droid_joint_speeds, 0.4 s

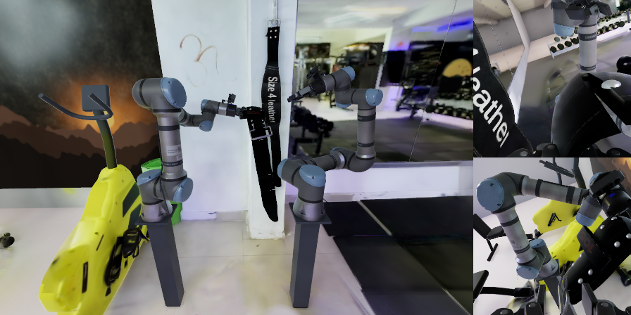R joints 29 1 -107 -96 69 29, 222 -312 1188, -11 93 -35, 94 -1 -33, 39. L joints -107 -94 -113 -13 19 -304, 379 -135 1088, -4 -98 -21, -95 10 -30, 13. Camera -843 -76 1275, 93 5 -35, 4 -100 -4

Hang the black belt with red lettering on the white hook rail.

[-0.07, 0.17, -0.26, -0.05, 0.24, 0.18, 0.54, 0.00, 0.00, 0.00, 0.00, 0.00, 0.00, 1.00]
